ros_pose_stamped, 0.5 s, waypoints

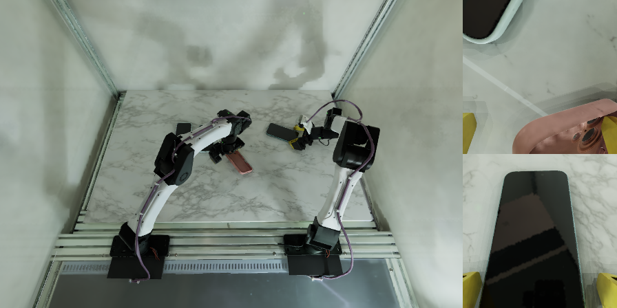R 478 -311 12, 32 74 -59, 92 -40 0, 86. L 371 5 18, 5 9 -99, 61 -79 -4, 92. Camera -110 -8 851, 50 -1 -87, -1 -100 1
right_pose: {position: {x: 0.4782, y: -0.3109, z: 0.0123}, orientation: {x: -0.747, y: -0.489, z: -0.377, w: 0.247}}
right_gripper: {position: 0.0861}
left_pose: {position: {x: 0.3707, y: 0.0047, z: 0.0177}, orientation: {x: -0.945, y: -0.324, z: -0.037, w: 0.035}}
left_gripper: {position: 0.0919}

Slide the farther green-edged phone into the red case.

right_pose: {position: {x: 0.4741, y: -0.3095, z: 0.0066}, orientation: {x: -0.747, y: -0.485, z: -0.376, w: 0.256}}
right_gripper: {position: 0.0568}
left_pose: {position: {x: 0.3759, y: -0.0025, z: -0.0021}, orientation: {x: -0.945, y: -0.325, z: -0.043, w: 0.023}}
left_gripper: {position: 0.0898}
